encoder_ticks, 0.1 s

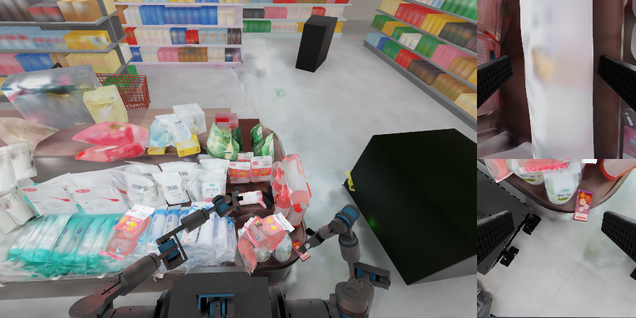R joints 142 -48 -94 -116 72 141 2, 337 -405 447, 21 6 -98, 59 -80 7, 93. L joints -140 -115 149 -34 -20 42 35, 698 -112 327, 50 -44 -75, -85 -7 -52, 92. Camera -91 -35 1520, 70 -3 -72, -4 -100 1
3667,1506,979,725,2862,3647,2066,93,458,743,3748,1657,1818,2526,2449,92

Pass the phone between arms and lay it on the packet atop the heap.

3667,1506,979,725,2862,3647,2066,93,458,743,3748,1657,1818,2526,2448,93
